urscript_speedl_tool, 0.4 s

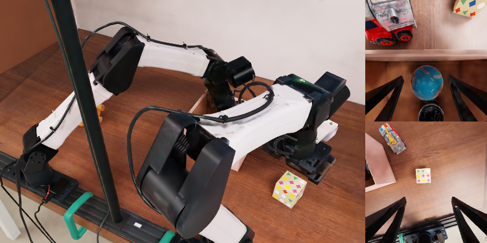R 244 545 471, 25 94 25, 70 0 -71, 84. L 158 674 698, 38 90 -23, -47 -2 -88, 85. Camera 717, 0 66 75, 100 0 0

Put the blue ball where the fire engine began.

speedl(in_tool([-0.002, 0.000, -0.002, 0.00, 0.00, 0.00]), a=5) # right
rq_move(38) # right
speedl(in_tool([-0.002, 0.000, 0.001, 0.00, 0.00, 0.00]), a=5) # left
rq_move(38) # left
